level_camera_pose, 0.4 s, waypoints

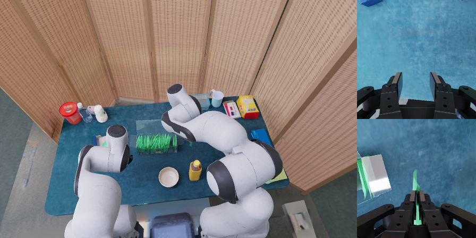R 77 996 618, 26 97 -2, 96 -26 -10, 3. L -288 1025 418, -18 98 -2, 97 18 12, 36. Camera 1228, 1 82 57, 100 -2 0
R519749404526597498596474490003 L428756354482598498597518512036

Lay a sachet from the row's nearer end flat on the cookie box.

R563751406557582498582443496000
